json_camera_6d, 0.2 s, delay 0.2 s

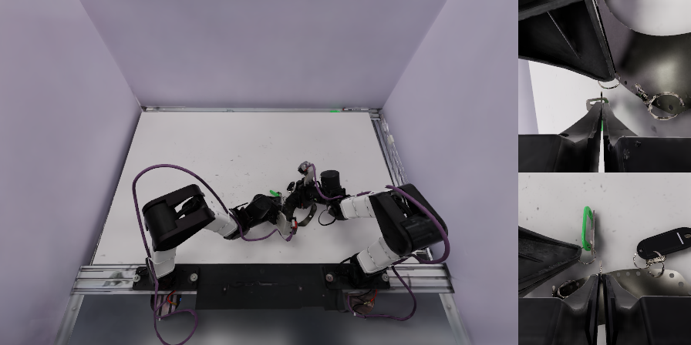R 115 98 908, -76 -11 64, 64 -33 70, 2. L 75 102 899, 73 -18 65, -13 91 39, 3. Camera 854, 0 -52 -86
{"right": {"position": [0.115, 0.098, 0.908], "rotation": [-0.138, -0.939, -0.316, 0.638, -0.328, 0.696], "gripper": 0.002}, "left": {"position": [0.075, 0.102, 0.899], "rotation": [0.666, 0.374, -0.646, -0.129, 0.910, 0.394], "gripper": 0.003}}

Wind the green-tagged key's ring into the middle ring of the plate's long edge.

{"right": {"position": [0.115, 0.098, 0.909], "rotation": [-0.138, -0.939, -0.316, 0.639, -0.328, 0.696], "gripper": 0.000}, "left": {"position": [0.076, 0.106, 0.898], "rotation": [0.669, 0.361, -0.650, -0.125, 0.916, 0.380], "gripper": 0.000}}
